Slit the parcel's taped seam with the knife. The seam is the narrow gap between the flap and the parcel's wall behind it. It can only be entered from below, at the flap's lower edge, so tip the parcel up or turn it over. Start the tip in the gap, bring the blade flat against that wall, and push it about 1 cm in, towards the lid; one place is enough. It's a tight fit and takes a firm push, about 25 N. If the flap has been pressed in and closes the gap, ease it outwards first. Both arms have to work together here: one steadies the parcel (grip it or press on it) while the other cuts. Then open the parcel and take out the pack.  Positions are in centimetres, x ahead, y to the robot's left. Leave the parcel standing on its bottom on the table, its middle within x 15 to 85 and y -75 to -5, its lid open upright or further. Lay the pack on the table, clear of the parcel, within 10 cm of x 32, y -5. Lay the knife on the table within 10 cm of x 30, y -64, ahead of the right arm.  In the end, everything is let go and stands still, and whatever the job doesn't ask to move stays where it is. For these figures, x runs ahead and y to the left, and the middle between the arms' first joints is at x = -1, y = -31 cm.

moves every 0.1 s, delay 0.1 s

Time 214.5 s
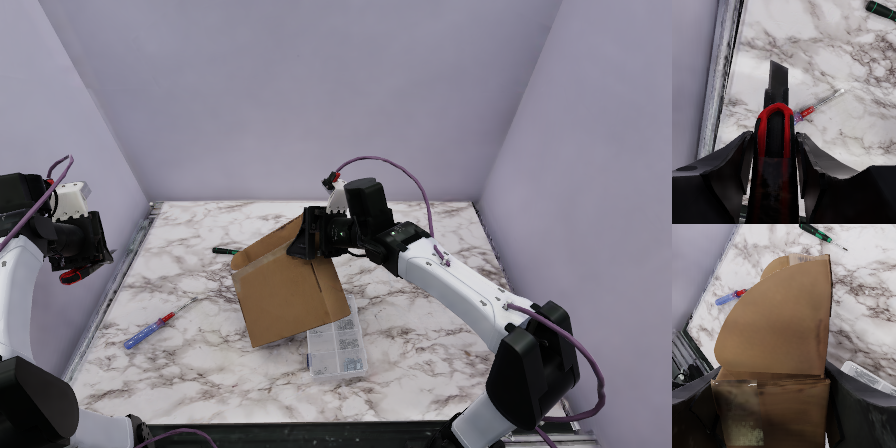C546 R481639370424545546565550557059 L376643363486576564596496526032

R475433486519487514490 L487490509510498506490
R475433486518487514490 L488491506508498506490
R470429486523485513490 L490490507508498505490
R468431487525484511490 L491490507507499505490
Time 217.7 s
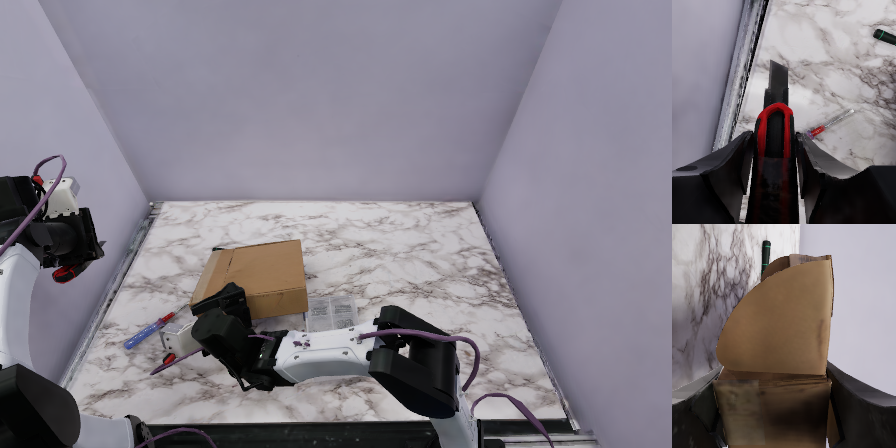C546 R442665353446534577493407536059 L372641365480569570596500528032

R475489491510497511490
R476487491508495513490
R477481493507495515490
R478478494506495517490
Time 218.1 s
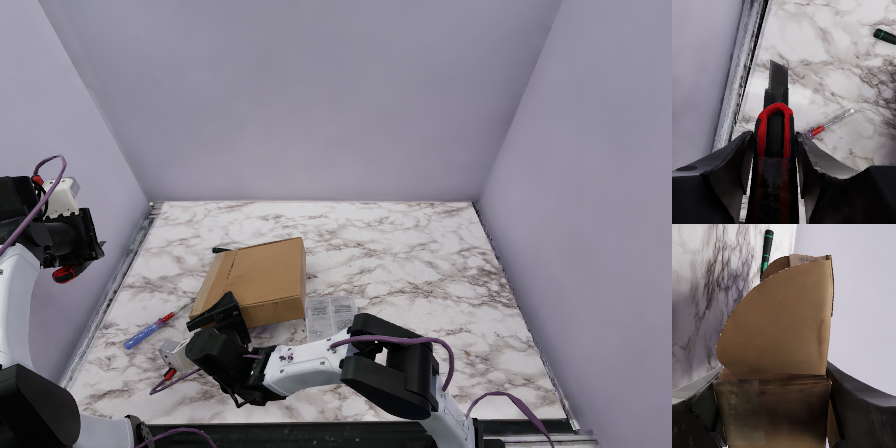C546 R441673352452531582484405526059 L372641365480569570596500528032

R478478493505495518490
R478478492504494518490
R478479492503494518490
R478479492502493518490
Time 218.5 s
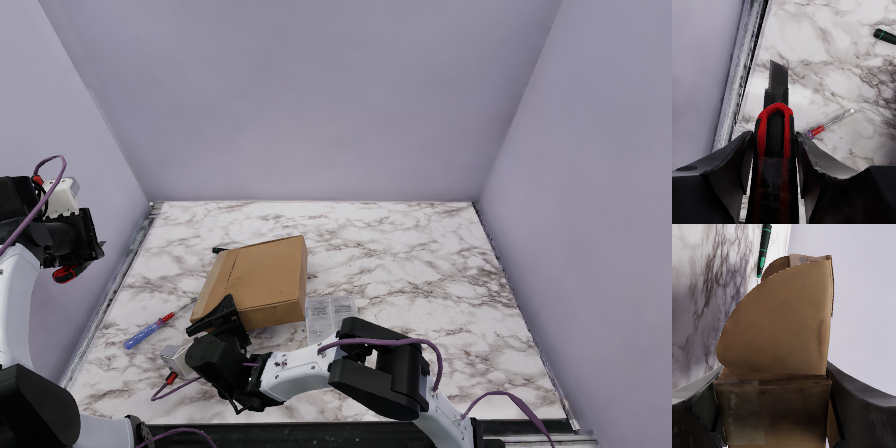C546 R441675352454528584481404522059 L372641365480569570596500528032

R478480493502493517490
R478479493501493518490
R478476492501492519490
R478474492500492520490
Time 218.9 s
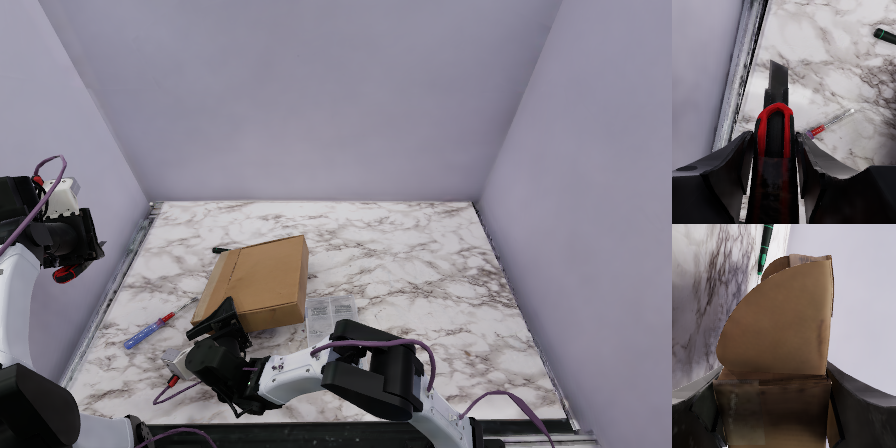C546 R441677352456527586478404519059 L372641365480569570596500528032

R478472492499492521490
R478473492499492520490
R478473492499492520490
R479474493499492519490
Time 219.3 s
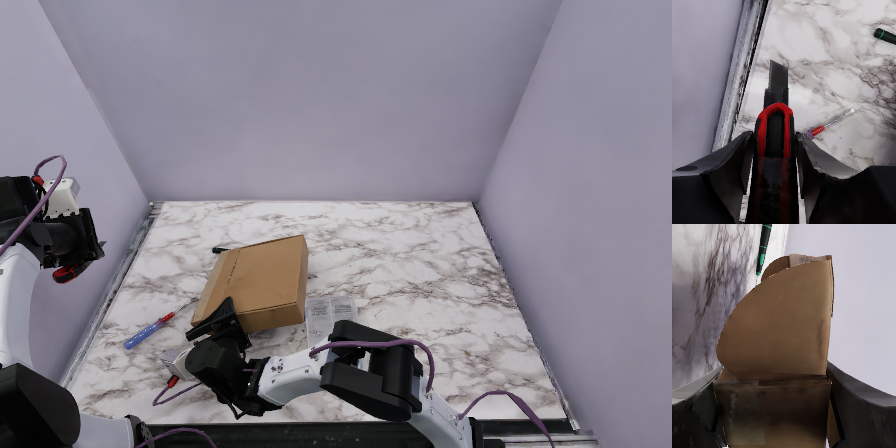C546 R440676352456526586480404519059 L372641365480569570596500528032

R480476494499492518490
R483478496499493516490
R487480498499495513490
R492483499500497509490
